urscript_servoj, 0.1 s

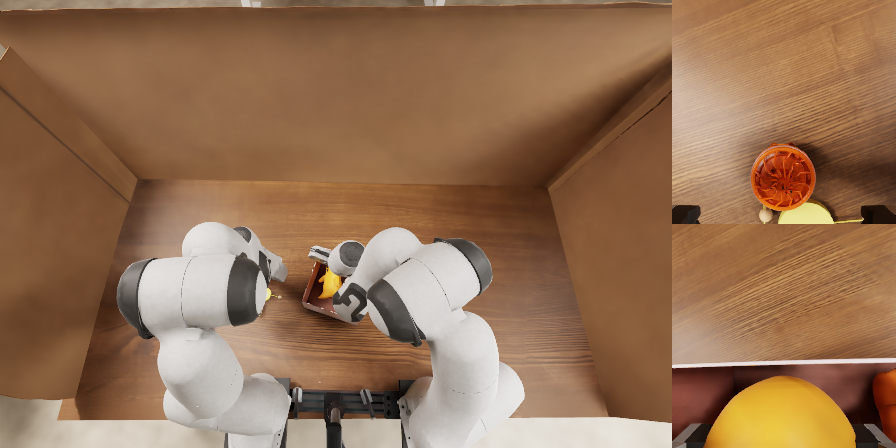R joints 31 28 -1 -144 -19 187 115, 403 31 72, 20 16 -97, -32 -92 -22, 58. L joints -6 15 7 -158 -13 172 79, 376 281 84, -1 0 -100, -32 -95 0, 78. Camera 25 13 1223, 42 2 -91, 2 -100 -1
servoj([0.5487, 0.4881, -0.0203, -2.5164, -0.3281, 3.2693, 2.0050]) # right
rq_move(64) # right
servoj([-0.0973, 0.2625, 0.1202, -2.7506, -0.2351, 3.0036, 1.3734]) # left
rq_move(0) # left

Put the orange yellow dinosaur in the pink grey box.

servoj([0.5406, 0.4941, -0.0154, -2.5181, -0.3303, 3.2840, 2.0043]) # right
rq_move(0) # right
servoj([-0.0569, 0.3190, 0.0733, -2.7376, -0.2635, 3.0487, 1.3969]) # left
